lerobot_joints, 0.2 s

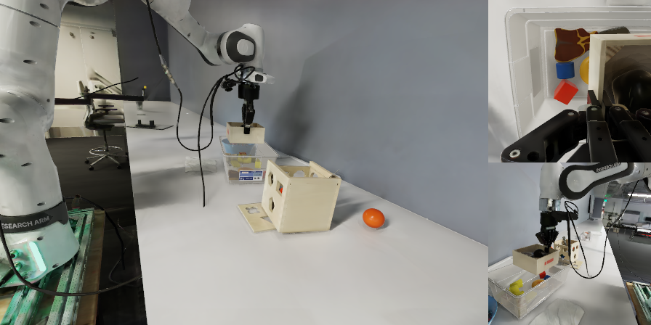R joints 2 14 14 -101 -4 115 34, 606 151 183, 0 0 -100, 28 96 0, 6. Camera 205 -636 344, 43 85 -31, 90 -44 5
{"j1.pos": 1.6, "j2.pos": 13.6, "j3.pos": 13.7, "j4.pos": -101.2, "j5.pos": -3.9, "j6.pos": 114.6, "j7.pos": 33.5, "grip.pos": 6}

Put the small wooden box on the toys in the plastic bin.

{"j1.pos": 1.4, "j2.pos": 14.4, "j3.pos": 13.5, "j4.pos": -102.0, "j5.pos": -4.0, "j6.pos": 116.4, "j7.pos": 33.0, "grip.pos": 0}
